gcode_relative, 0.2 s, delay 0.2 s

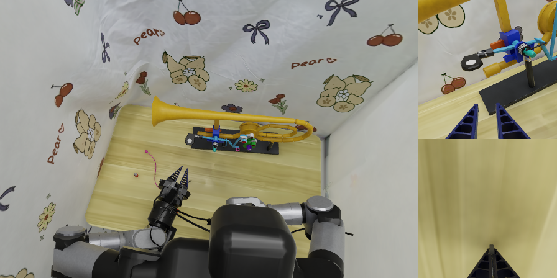R 201 -75 17, 0 -7 -100, 100 -2 0, 4. L 379 165 195, 95 -29 -9, -30 -92 -25, 20. Camera 20 56 1292, 41 2 -91, 7 -100 1

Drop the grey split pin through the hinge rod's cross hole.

T1 G91 G1 X11.7 Y4.6 Z31.8 A2.7 B-1.5 C-1.4 S0.0
T2 G91 G1 X0.0 Y0.0 Z0.0 A0.0 B0.0 C0.0 S19.3
